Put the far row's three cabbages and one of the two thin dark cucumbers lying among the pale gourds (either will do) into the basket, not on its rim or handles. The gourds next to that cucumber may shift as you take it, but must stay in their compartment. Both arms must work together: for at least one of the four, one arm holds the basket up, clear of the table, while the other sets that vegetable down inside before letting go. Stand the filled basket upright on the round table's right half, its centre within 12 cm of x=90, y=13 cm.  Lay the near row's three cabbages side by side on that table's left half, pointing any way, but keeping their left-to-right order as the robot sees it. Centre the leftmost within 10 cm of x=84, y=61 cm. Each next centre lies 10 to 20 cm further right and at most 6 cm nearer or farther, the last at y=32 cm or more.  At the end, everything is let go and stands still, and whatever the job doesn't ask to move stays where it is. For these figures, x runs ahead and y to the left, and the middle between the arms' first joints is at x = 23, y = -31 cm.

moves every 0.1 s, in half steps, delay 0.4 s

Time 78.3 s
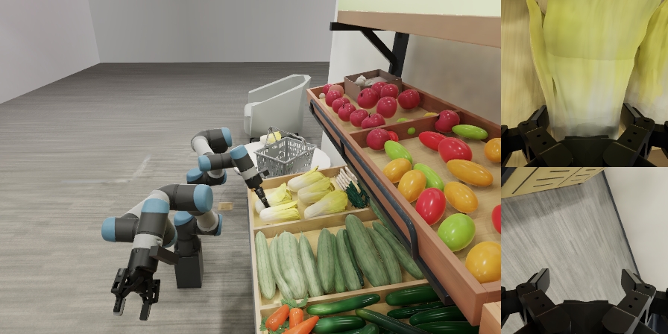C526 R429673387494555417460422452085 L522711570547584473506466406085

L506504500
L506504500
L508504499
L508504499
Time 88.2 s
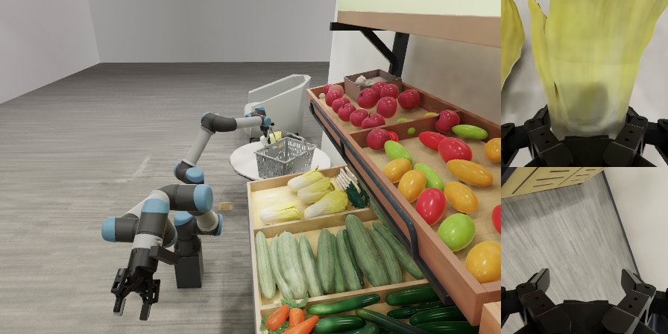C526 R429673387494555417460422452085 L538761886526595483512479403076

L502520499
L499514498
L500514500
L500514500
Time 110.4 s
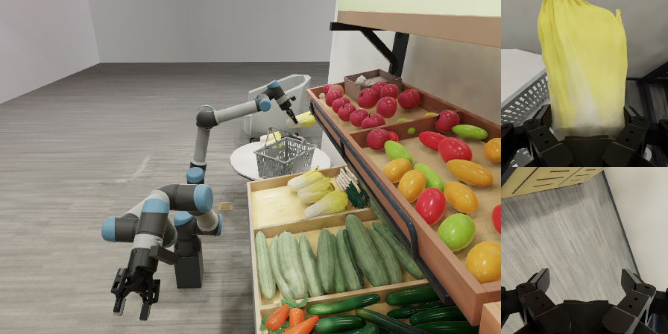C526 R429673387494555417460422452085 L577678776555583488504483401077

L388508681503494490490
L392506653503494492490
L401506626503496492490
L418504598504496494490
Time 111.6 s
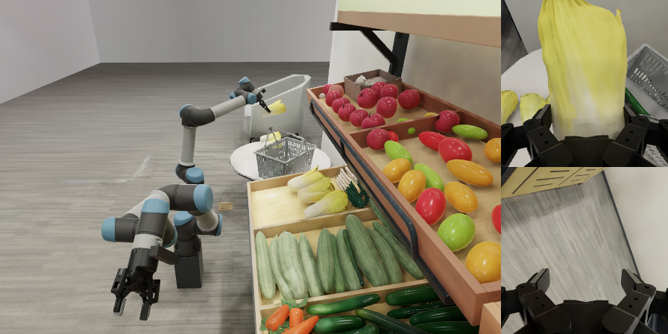C526 R429673387494555417460422452085 L536682850565576496510487401077

L510544509497498503490
L534656521490498513490
L549792526481500522490
L534734517484500519490
L518760502482500520490
L499754487482500520490
L497726486485500517490
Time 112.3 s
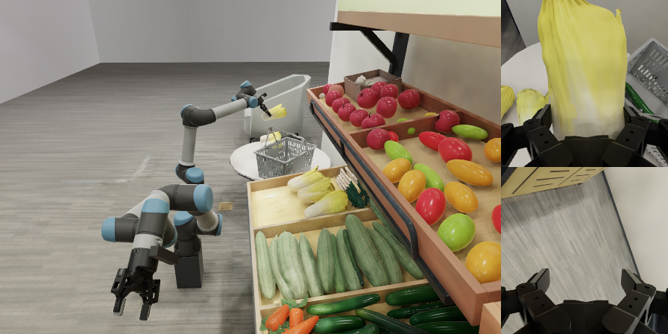C526 R429673387494555417460422452085 L539697852562578494511484402077

L492628486491500510490
L498546494
L498538494
L501504497
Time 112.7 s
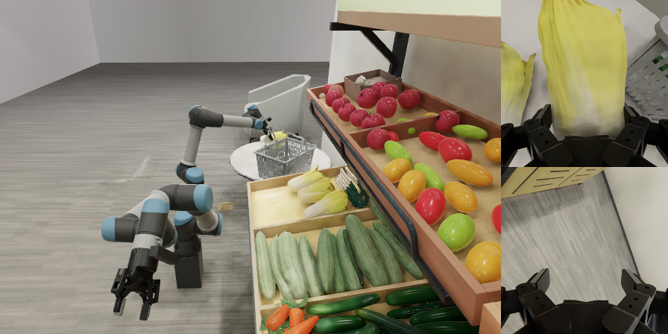C526 R429673387494555417460422452085 L542745852551585485514475404077

L501504497
L501504497
hold
hold
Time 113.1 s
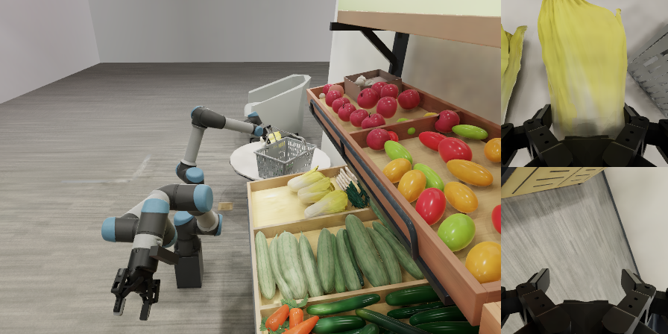C526 R429673387494555417460422452085 L541756851549586483514473405077

L502510499
L502516499
L500522500
L500522500
L500522500
L500522500
L500520500
L500520500
L500514500
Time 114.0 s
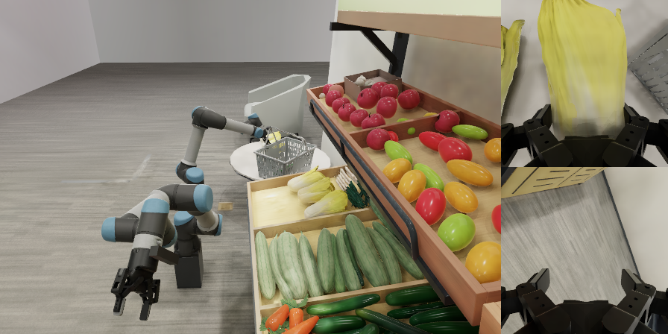C526 R429673387494555417460422452085 L541759851549586483514473405077

L500514500
L500512500
L500514500
L500512500
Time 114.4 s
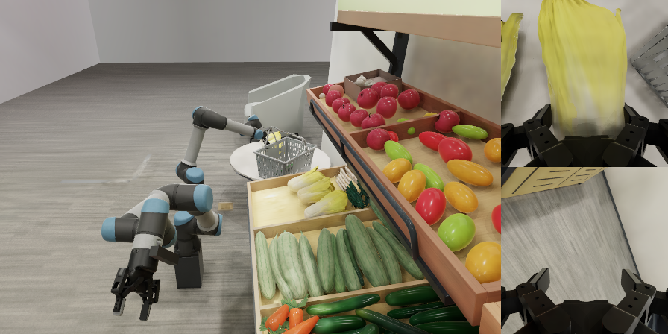C526 R429673387494555417460422452085 L541762851549586483514473405077

L500512500
L500512500
L500510500
L500508500
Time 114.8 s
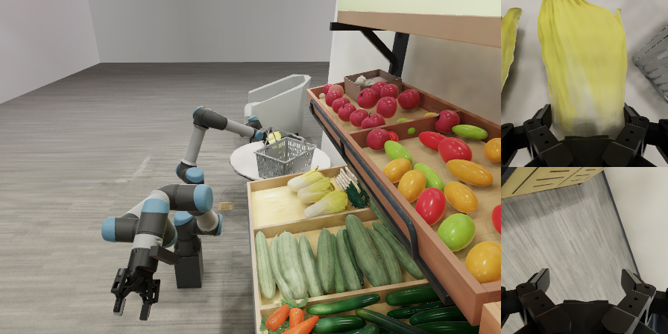C526 R429673387494555417460422452085 L541764851549586483514473405077

L500508500
L499510498
L499510498
L498508501
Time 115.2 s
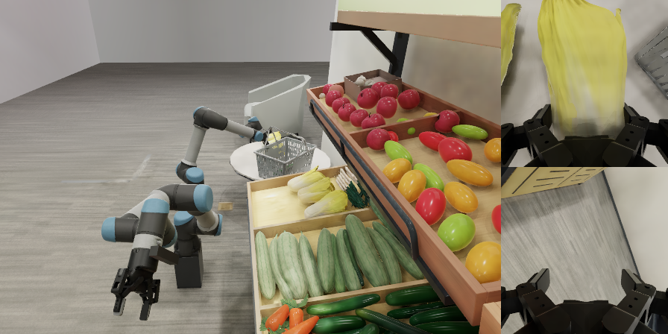C526 R429673387494555417460422452085 L541766851549586483514473405077

L498508501
L500508500
L500510500
L498510501
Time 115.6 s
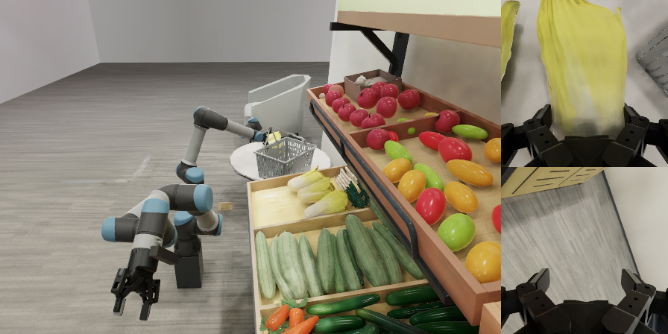C526 R429673387494555417460422452085 L541766851549585483514473405077

L498510501
L500500500
hold
hold
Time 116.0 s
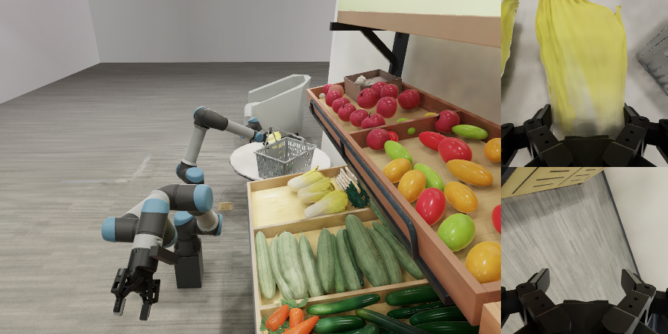C526 R429673387494555417460422452085 L541767851549585483514473405077

hold
hold
L500502500500500500514
L500502500500500500508
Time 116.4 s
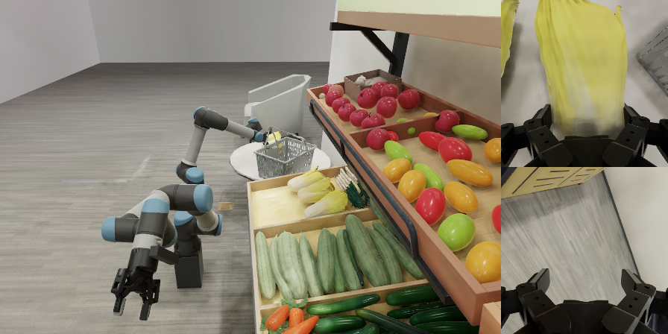C526 R429673387494555417460422452085 L541767851549585483514473405077

L500502500500500500508
L500500500500500500505
hold
hold
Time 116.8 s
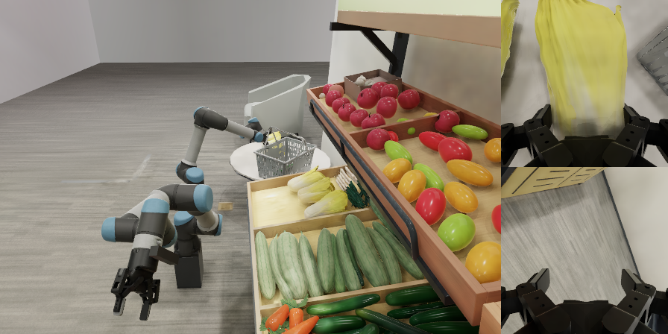C526 R429673387494555417460422452085 L541767851549585483514473405078

hold
hold
hold
hold
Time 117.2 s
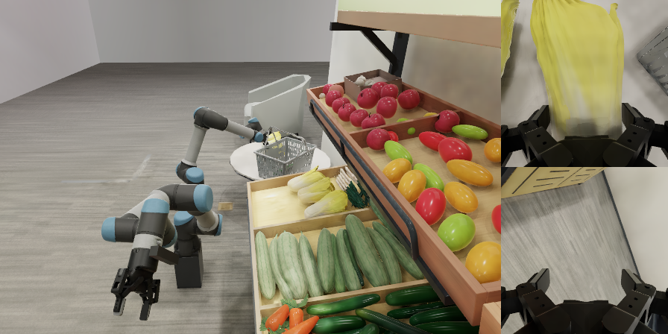C526 R429673387494555417460422452085 L541767851549586483514473405085

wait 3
L479460508
L461422515
L446388525504502500500
L445386530509504501500
L444384537515506501500
L445386541518508502500
L444386543520508501500
L444386543520508503500
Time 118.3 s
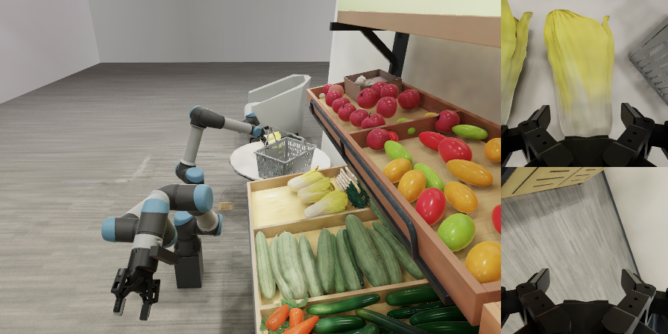C526 R429673387494555417460422452085 L535755853548586483514473405085

L442384544520508503500
L444386543520508503500
L444384543520508501500
L444386543520508501500
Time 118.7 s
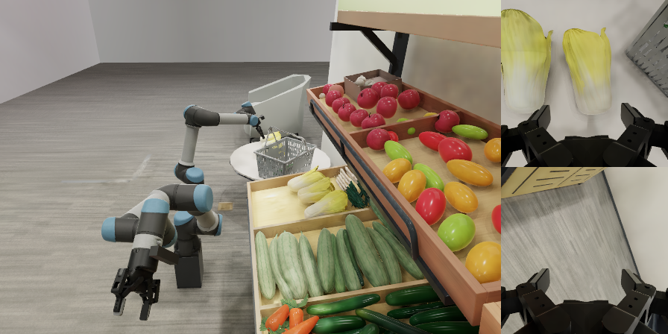C526 R429673387494555417460422452085 L525736860546588489509483402085

L444384543520508503500
L441386542520508503500
L441384542520508503500
L441386542520508503500
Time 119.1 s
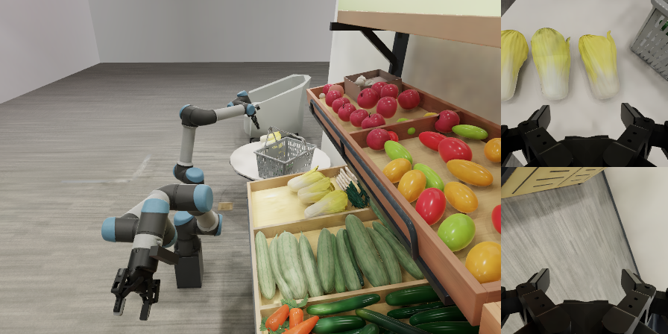C526 R429673387494555417460422452085 L515717868544590498504495400085

L461424528513506501500
L481466512506502500500
L496496501
L496496501
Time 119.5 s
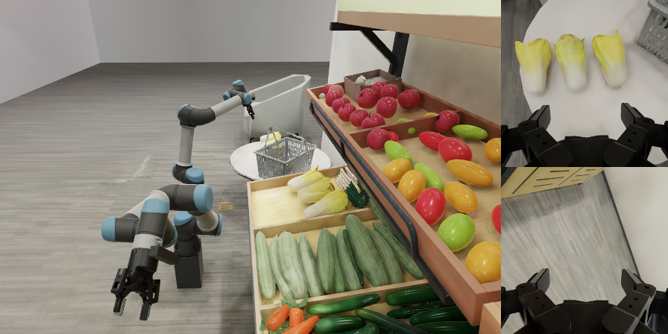C526 R429673387494555417460422452085 L506698875542591506499507400085

L496494501
L498496501
L497496499
hold
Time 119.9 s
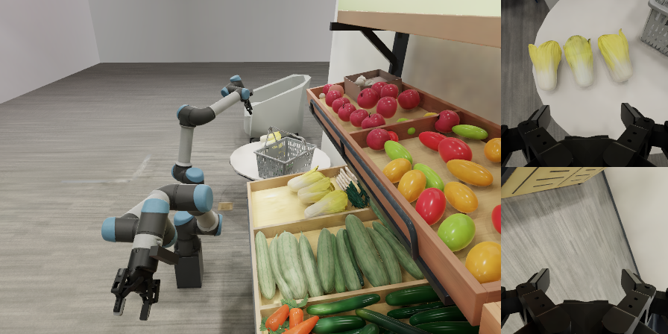C526 R429673387494555417460422452085 L502691878542590509497511401085

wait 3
R524498508500496500500
R589496530503490497500
R683494568506480493500
R772490620511470489500
R700492594508476493500
R730492634512472491500
R769498689515464490500
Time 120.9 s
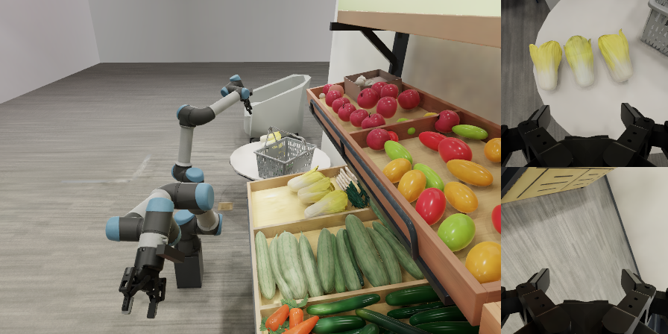C526 R437673390498556417461423449085 L502691878542590509497511401085

R739498673513468490500
R730502711514466492500
R737508766518462491500
R712508742517466493500
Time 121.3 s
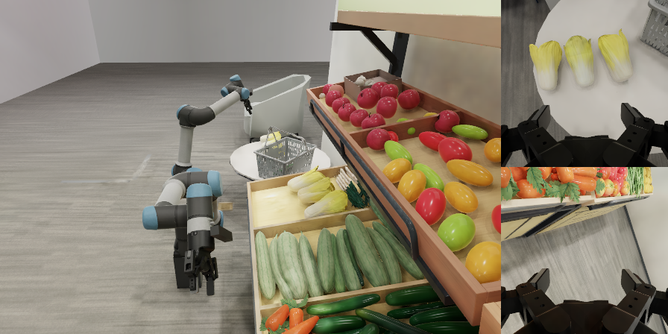C526 R479672410514561422466429438085 L502691878542590509497511401085

R675510758517466493500
R656518791518464497500
R636518762516468496500
R596518748514470499500
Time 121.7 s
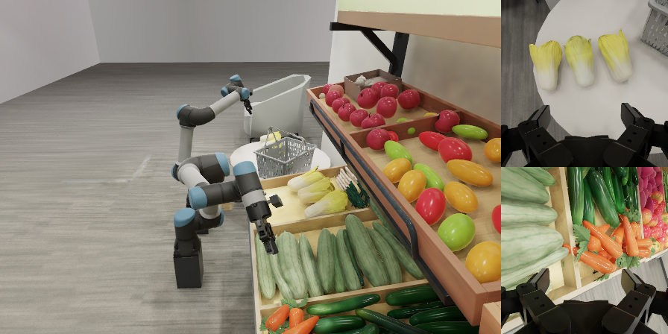C526 R525674453535567435479438425085 L502691878542590509497511401085

R570526747515472501500
R561522723513474501500
R534518682511480500500
R521518647509484501500
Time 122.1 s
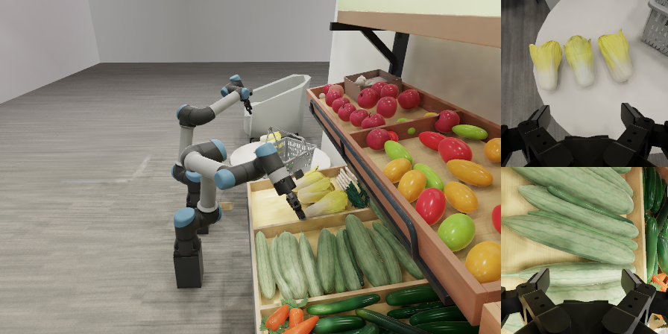C526 R550677497548572450493446416085 L502691878542590509497511401085

R517520650511484500500
R505506569504492500500
R500502517
hold
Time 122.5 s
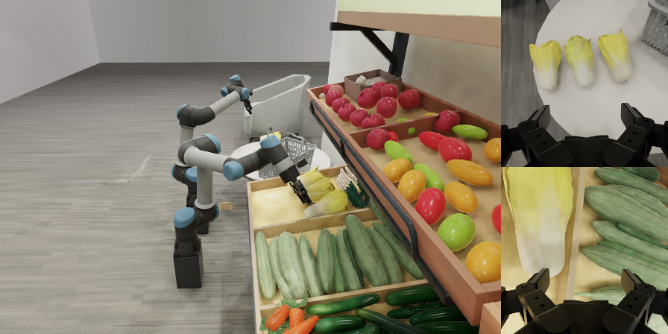C526 R559681534554576463506453412085 L502691878542590509497511401085

hold
hold
R504506500
R507512497
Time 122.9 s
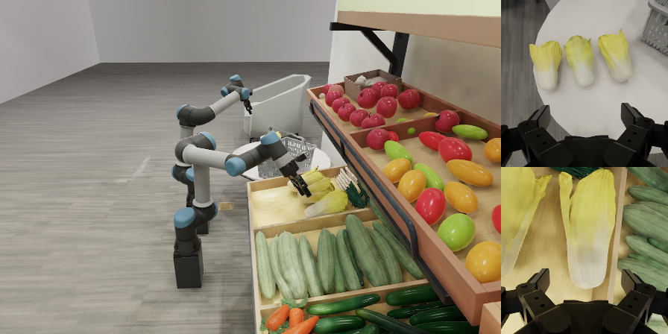C526 R561682547556577468511455411085 L502691878542590509497511401085

R513518495
R512520493
R512520493
R510520494500502500500
R512520493
R514520492
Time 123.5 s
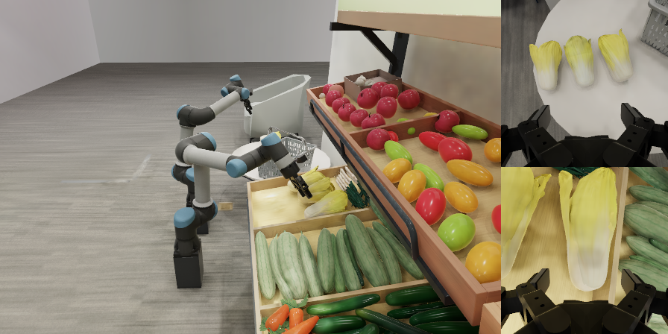C526 R562684547556577468511455411085 L502691878542590509497511401085

R514520492
R512518493
R510518494
R512518493
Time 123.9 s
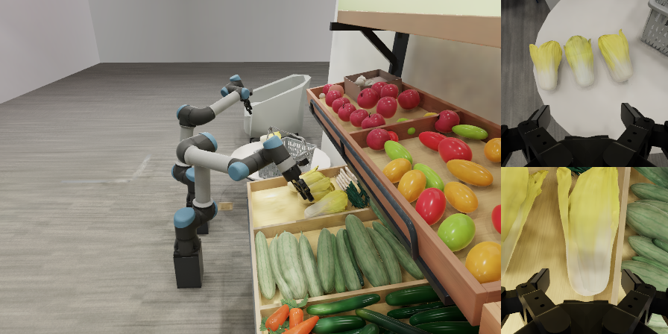C526 R564687545556577468510455411085 L502691878542590509497511401085

R514520492500502500500
R513518495
R513518495
R513518495
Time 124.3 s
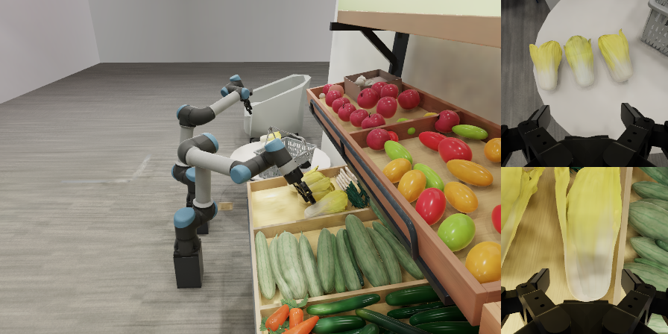C526 R566690544556577468510455411085 L502691878542590509497511401085

R514518492
R514518492
R514518492
R513518495
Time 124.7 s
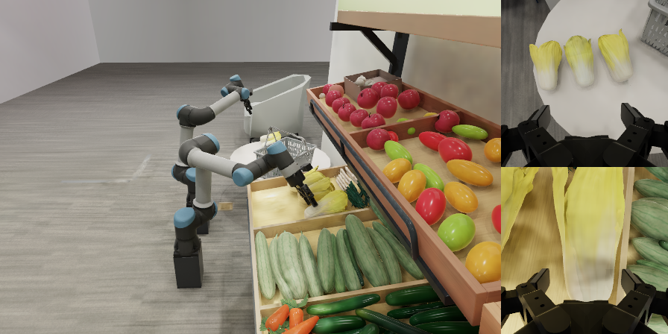C526 R568692543555576467509455411085 L502691878542590509497511401085

R509512496
R509512496
R509512496
R511512496
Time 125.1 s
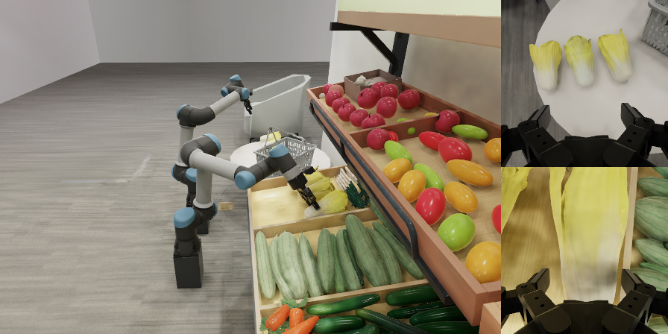C526 R570695542555577467510455411085 L502691878542590509497511401085

R509510496
R507508495
R507506497
R509506496
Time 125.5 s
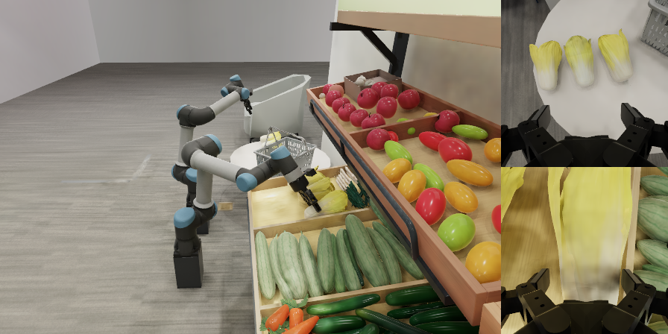C526 R572697541555577467510455411085 L502691878542590509497511401085

R509508496
R509506496
R507506497
R508506499
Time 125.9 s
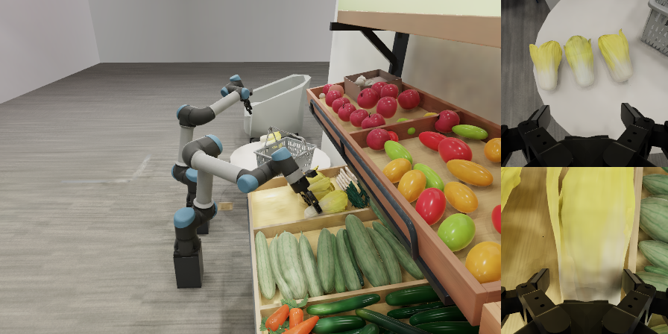C526 R573698541555577467510455411085 L502691878542590509497511401085

R506506500
R506504500
R506504500
R508504499
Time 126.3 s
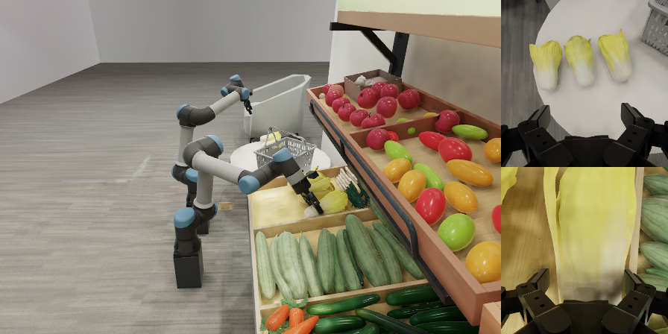C526 R574699540555577467509455411085 L502691878542590509497511401085

R506504500
R506504500
R506504500
R508506499
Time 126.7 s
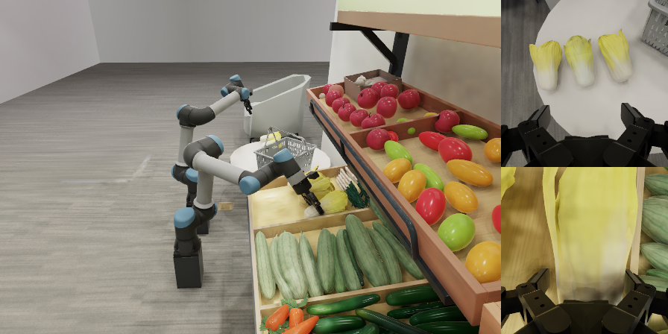C526 R575700540555577467509455411085 L502691878542590509497511401085

R508506499
R508504499
R506504500
R504504500
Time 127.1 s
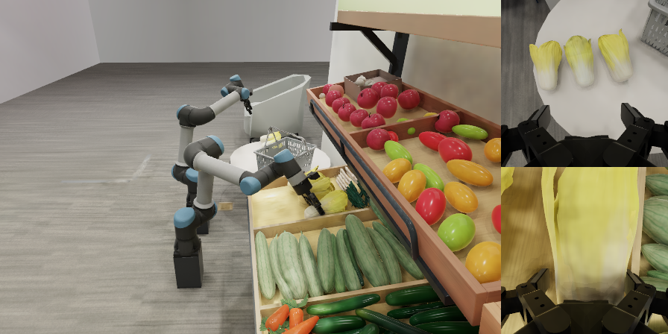C526 R575700540555577467509455411085 L502691878542590509497511401085

R504502499
R502502499
hold
hold
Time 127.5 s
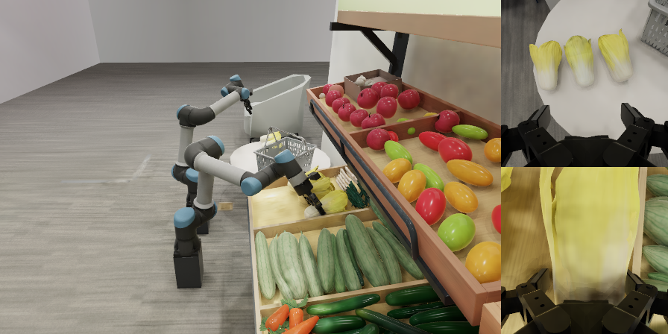C526 R576701540555577467509455411085 L502691878542590509497511401085

hold
hold
R500500500500500500460
R500500500500500500460
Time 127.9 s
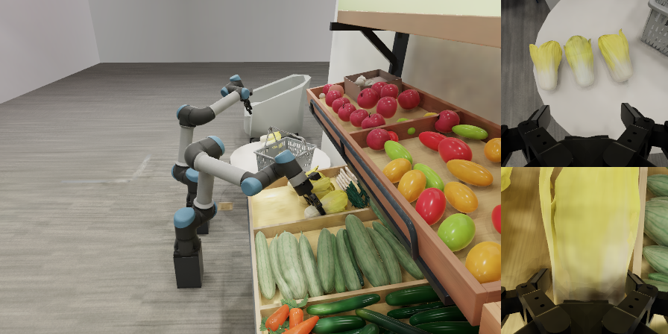C526 R576701540555577467510455411085 L502691878542590509497511401085

R498498501500500500460
R495494504500500500460
R497496503500500500460
R497494503500500500460
R487454499
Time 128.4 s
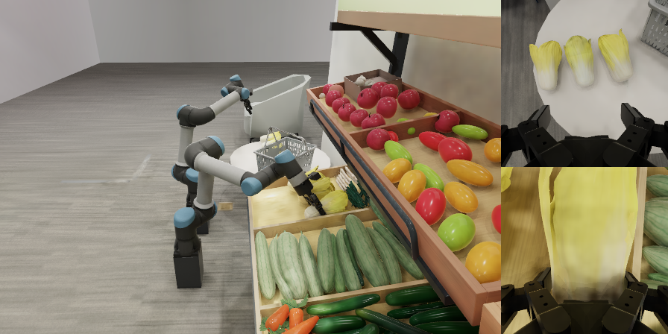C526 R576700540555577467509455411074 L502691878542590509497511401085

R477412496
R468378495
R467378498502500499490
R455388511507498502490
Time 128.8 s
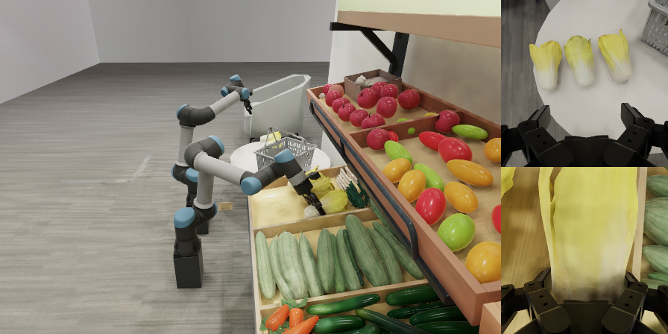C526 R576700540555577467510455411074 L502691878542590509497511401085

R443398524510498505490
R428412545516496507490
R420420555520494507490
R415426563524492508490
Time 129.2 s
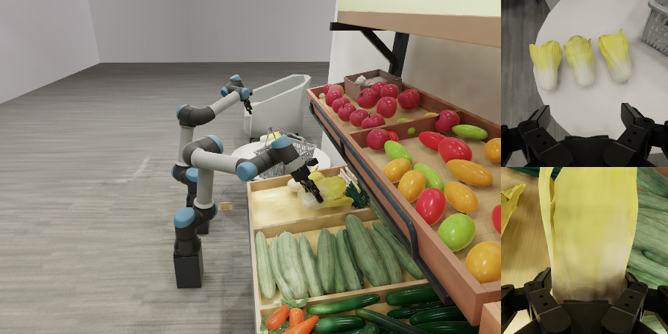C526 R571682540555577468510456411074 L502691878542590509497511401085

R414426561524492508490
R415426563523494508490
R413426564523494508490
R414426566523494508490
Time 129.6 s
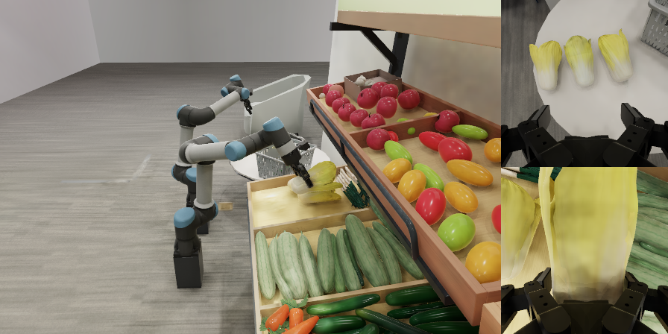C526 R559667548552583479514467407074 L502691878542590509497511401085

R413426564524494508490
R415428563524494508490
R415430563524492508490
R447456540515494505490
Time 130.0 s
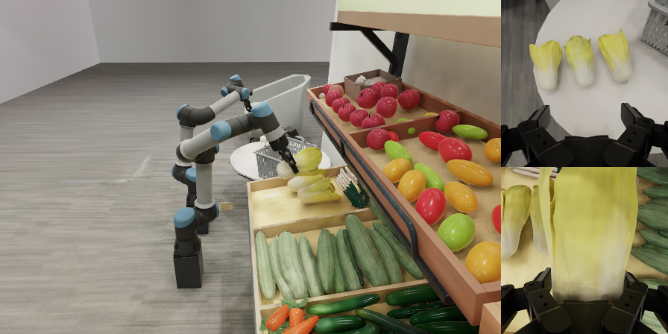C526 R544656559547588494520483403074 L502691878542590509497511401085

R476478516
hold
hold
hold
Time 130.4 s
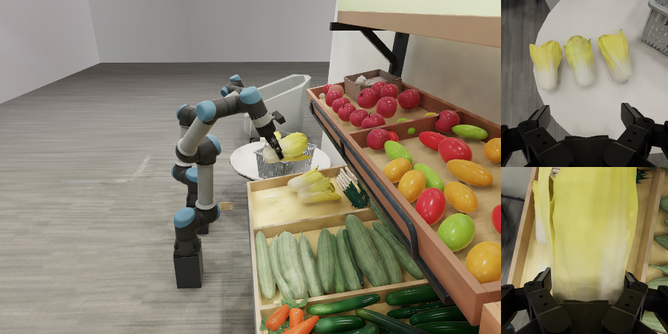C526 R530644570542590510524499403074 L502691878542590509497511401085

hold
R502502506
R516510519501498502490
R538522543501494504490
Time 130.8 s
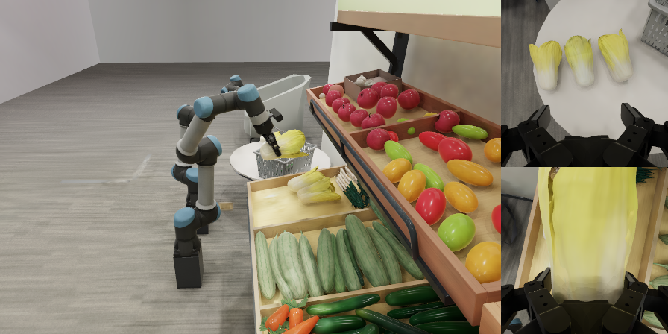C526 R528642571542590511525501403074 L502691878542590509497511401085

R559534569503488507490
R576546597502484512490
R589558624503482514490
R596570654501480514490
R595580684499478515490
R589588712498476518490
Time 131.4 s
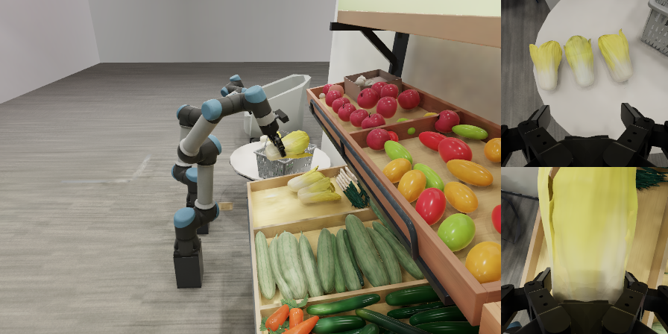C526 R535646580539591514529502404074 L502691878542590509497511401085

R576596739496476519490
R557602761494474517490
R533606779491474516490
R507608789490474513490
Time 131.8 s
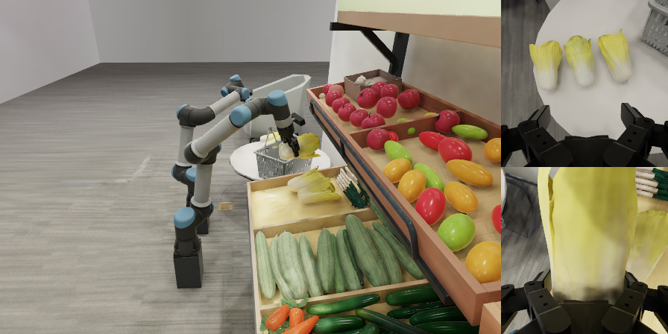C526 R552659608528594519541506409074 L502691878542590509497511401085

R495570686493484509490
R476570685492484507490
R458576701490484506490
R428602773488476507490
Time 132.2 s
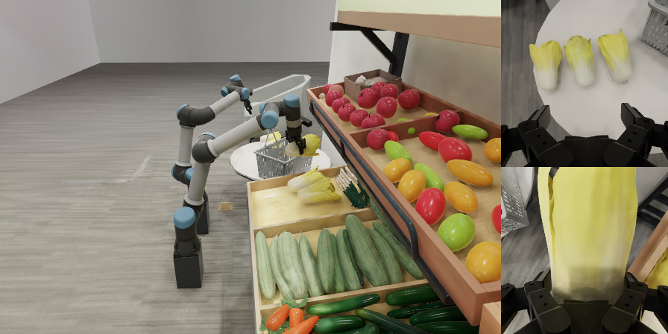C526 R561676655515597518554508416074 L502691878542590509497511401085

R410594749489478504490
R401586721488480502490
R401576687489484500490
R411564651491488499490
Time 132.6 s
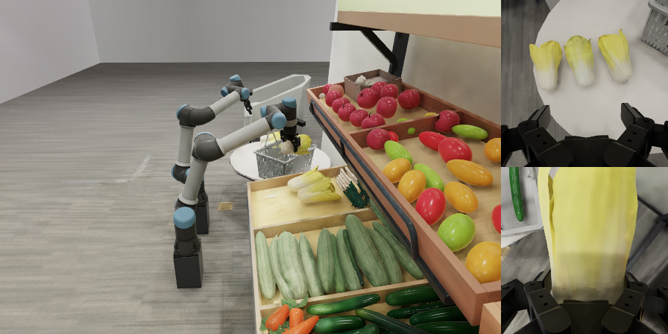C526 R556691693509599514563506423073 L502691878542590509497511401085

R427548610494490500490
R453532566496494501490
R479516530
R494506507
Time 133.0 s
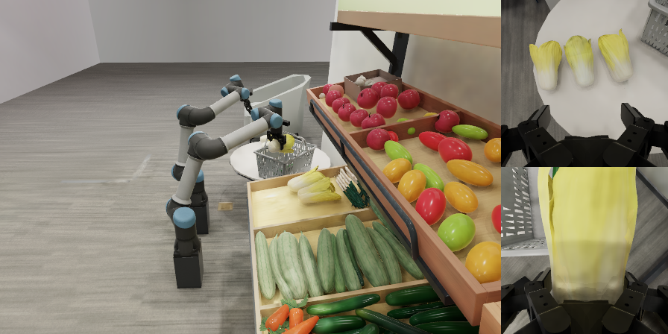C526 R539705731506599508572501430073 L502691878542590509497511401085

hold
hold
hold
hold
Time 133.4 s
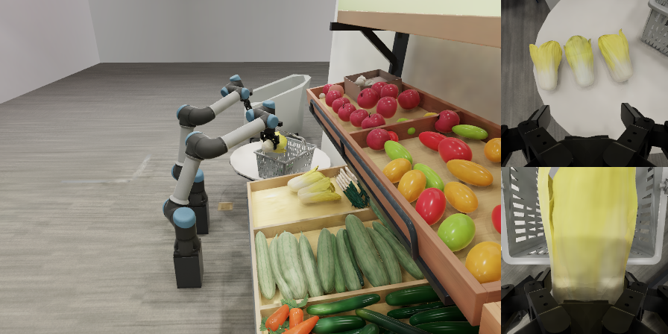C526 R531710742505600506574500433073 L502691878542590509497511401085

R503502507
R508506514
R512508519
R511510517
R511510517
R511510517
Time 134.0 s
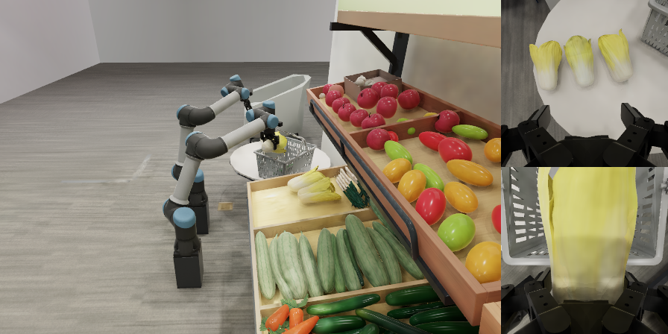C526 R532710743505600506574500433073 L502691878542590509497511401085

R512510519
R508506514
R508508514
R508508514
